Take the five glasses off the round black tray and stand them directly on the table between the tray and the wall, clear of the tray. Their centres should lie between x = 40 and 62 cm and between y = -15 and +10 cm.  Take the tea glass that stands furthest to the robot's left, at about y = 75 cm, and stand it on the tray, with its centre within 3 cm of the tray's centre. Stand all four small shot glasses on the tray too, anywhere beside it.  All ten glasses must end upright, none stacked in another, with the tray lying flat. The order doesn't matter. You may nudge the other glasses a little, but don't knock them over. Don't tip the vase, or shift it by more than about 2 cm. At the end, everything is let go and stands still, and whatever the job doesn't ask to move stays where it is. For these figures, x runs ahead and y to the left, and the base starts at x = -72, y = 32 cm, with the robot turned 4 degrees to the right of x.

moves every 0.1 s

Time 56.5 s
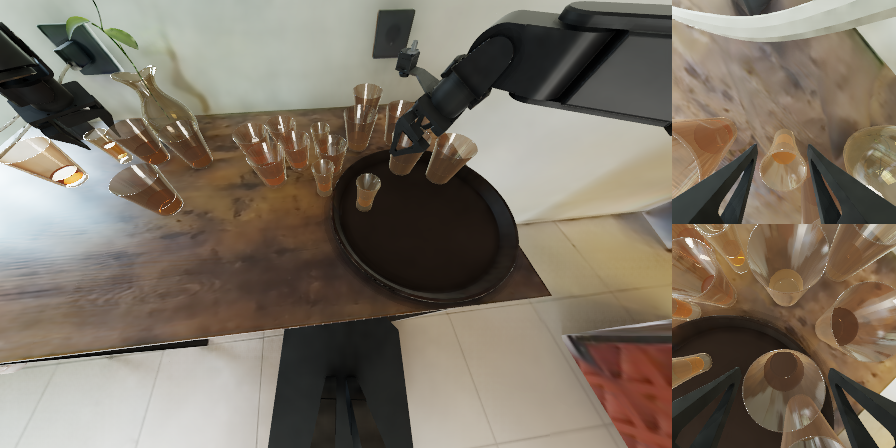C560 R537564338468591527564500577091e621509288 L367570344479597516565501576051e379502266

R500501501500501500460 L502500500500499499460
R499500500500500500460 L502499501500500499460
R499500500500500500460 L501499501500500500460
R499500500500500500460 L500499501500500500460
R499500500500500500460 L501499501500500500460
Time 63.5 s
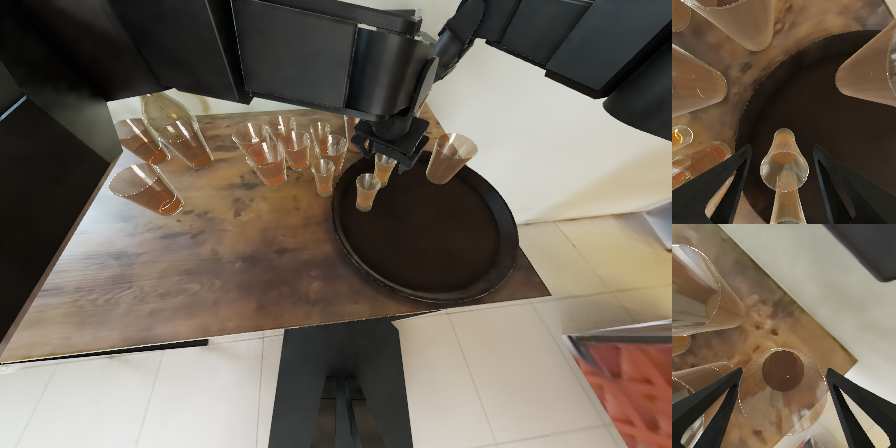C560 R551566388469591526564500577093e595510305 L527569326515597520582500442071e449502313

R497471504503499502500 L504473503502500498500
R499457505503500502500 L504458503502500498500
R499446505504500502500 L504449502502500497500
R501447498504500501500 L497450499502499497500
R502453490 L489454498502499497500
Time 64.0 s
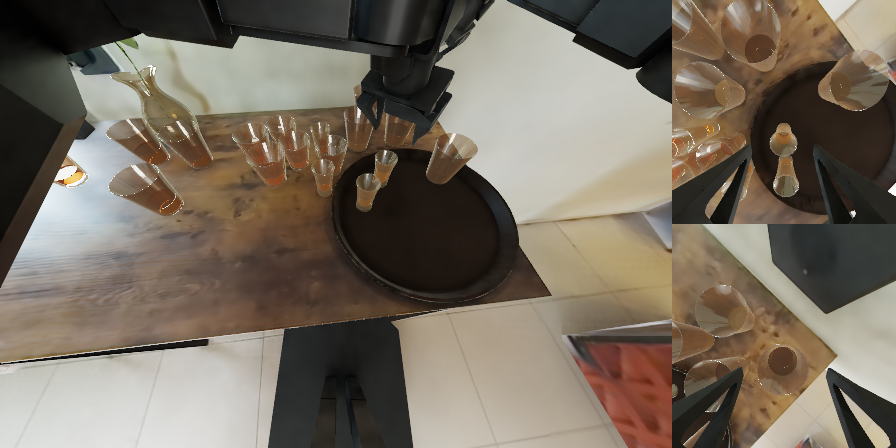C560 R551550388468590528564499577093e598504303 L528551327517596524582500442071e446492310

R504466471 L469465493504498496496
R503473457 L452474489506496495500
R503483439502496500500 L442488484506497495493e436507484
R500488432502496500500 L442496481507498495495e436514481
R497491426502494500500 L452514481504499496495
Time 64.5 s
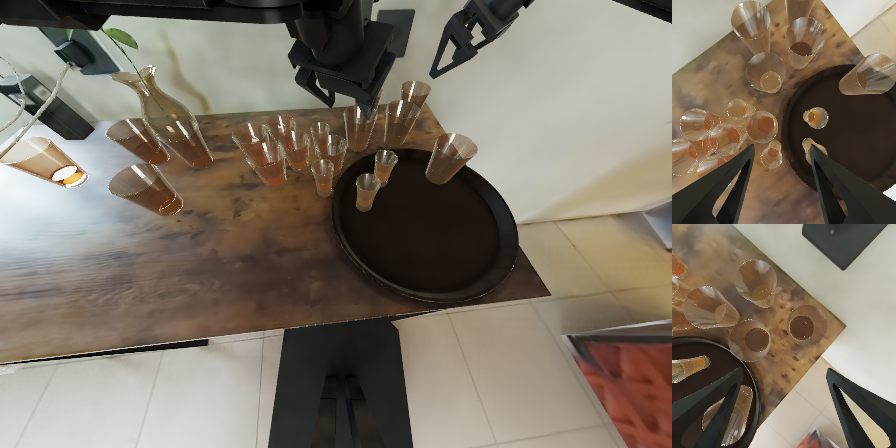C560 R556543365469590530567498574093e618501288 L504543326521590537586500450063e425490304

R497492426502494500500e541503461 L462530480501500499500
R499500431501495500506e534506464 L479533485499501501500
R499510435499496500506 L489532485496502502500
R501526445496497499500 L495518491497501501500
R500532454496496499500 L496507494
